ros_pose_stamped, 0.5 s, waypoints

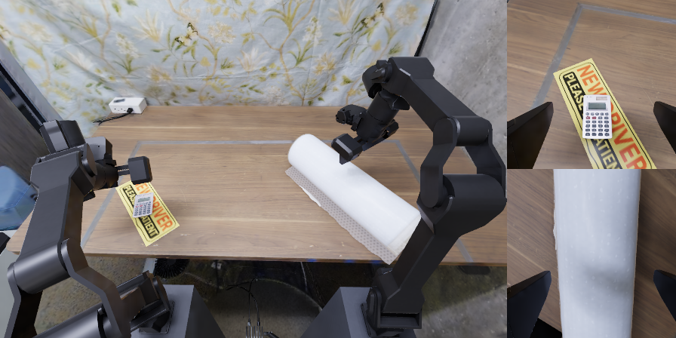R 352 -239 178, 13 9 -99, 59 -81 0, 86. L 278 376 170, 66 17 -73, 24 -97 0, 86. Camera -121 20 623, 68 2 -73, 2 -100 -1
right_pose: {position: {x: 0.3520, y: -0.2386, z: 0.1775}, orientation: {x: -0.948, y: -0.309, z: -0.074, w: 0.024}}
right_gripper: {position: 0.0860}
left_pose: {position: {x: 0.2777, y: 0.3760, z: 0.1699}, orientation: {x: -0.923, y: -0.114, z: -0.364, w: 0.045}}
left_gripper: {position: 0.0860}

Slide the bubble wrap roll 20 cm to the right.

right_pose: {position: {x: 0.3519, y: -0.2392, z: 0.1875}, orientation: {x: -0.947, y: -0.310, z: -0.076, w: 0.026}}
left_pose: {position: {x: 0.2774, y: 0.3760, z: 0.1698}, orientation: {x: -0.924, y: -0.114, z: -0.363, w: 0.045}}
